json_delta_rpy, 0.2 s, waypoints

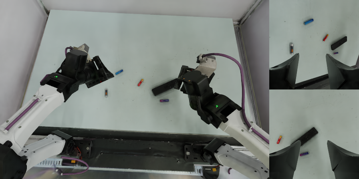R 281 -190 173, 84 -9 -53, -15 -99 -7, 65. L 289 159 140, 59 -34 -73, 18 -82 54, 64. Camera -27 21 821, 36 1 -93, 5 -100 1

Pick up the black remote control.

{"right": {"position": {"x": 10.4, "y": 18.8, "z": -39.6}, "rotation": {"roll": 13.5, "pitch": 18.5, "yaw": -7.1}, "grip": 0.69}, "left": {"position": {"x": 4.4, "y": -9.6, "z": 5.8}, "rotation": {"roll": -14.1, "pitch": 19.8, "yaw": -4.4}}}
